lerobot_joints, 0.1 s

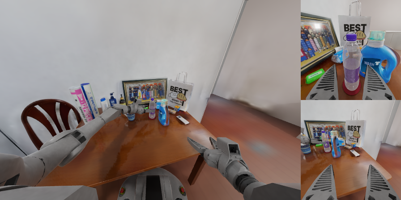R joints -144 5 9 -167 4 -25 6, 207 -268 167, 92 -2 -39, -2 -100 1, 119. L joints 32 31 38 -70 -33 16 -35, 599 16 127, 58 -74 -34, -79 -61 -1, 101. Base. Camera -123 24 592, 89 -1 -46, -1 -100 1
{"right_j1.pos": -144.2, "right_j2.pos": 5.1, "right_j3.pos": 8.6, "right_j4.pos": -167.1, "right_j5.pos": 3.7, "right_j6.pos": -25.4, "right_j7.pos": 6.4, "right_grip.pos": 99, "left_j1.pos": 31.8, "left_j2.pos": 30.8, "left_j3.pos": 37.9, "left_j4.pos": -69.7, "left_j5.pos": -32.6, "left_j6.pos": 15.5, "left_j7.pos": -35.0, "left_grip.pos": 84, "forward.pos": 0.0, "left.pos": 0.0, "turn_left.pos": 0.0}

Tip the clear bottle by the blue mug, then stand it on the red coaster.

{"right_j1.pos": -144.2, "right_j2.pos": 5.1, "right_j3.pos": 8.6, "right_j4.pos": -167.1, "right_j5.pos": 3.7, "right_j6.pos": -25.4, "right_j7.pos": 6.4, "right_grip.pos": 99, "left_j1.pos": 34.8, "left_j2.pos": 35.7, "left_j3.pos": 35.5, "left_j4.pos": -77.1, "left_j5.pos": -34.9, "left_j6.pos": 18.6, "left_j7.pos": -34.8, "left_grip.pos": 85, "forward.pos": -0.2, "left.pos": 0.0, "turn_left.pos": 0.0}
